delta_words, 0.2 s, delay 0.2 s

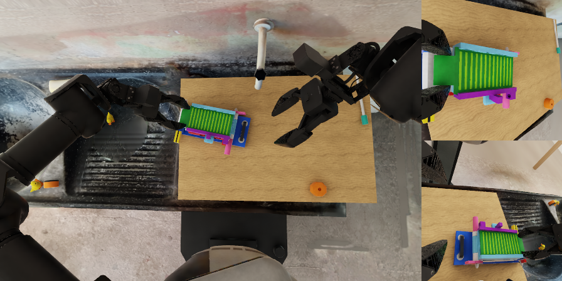R 102 662 106, -62 70 -35, 3 46 89, 86. L -149 797 173, 69 71 -14, -21 1 -98, 46. Camera 890, -9 99 12, 100 9 0

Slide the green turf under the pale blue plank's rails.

R right 0 open 1 L right 2 up 1 near 1 tipaway 0 open 15
